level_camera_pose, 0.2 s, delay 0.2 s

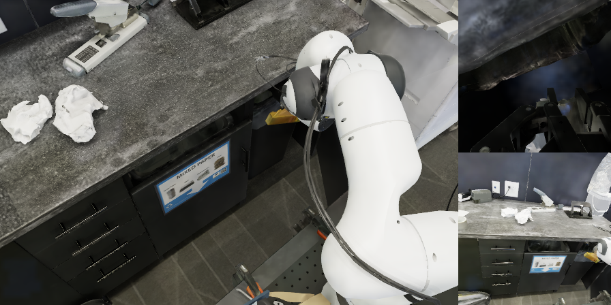R 111 1079 983, -50 32 81, -85 -39 -37, 27. Camera 942, 0 85 53, 100 0 0
R528770496450532581415461463027

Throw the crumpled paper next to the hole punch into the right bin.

R529775499453533582414463465000
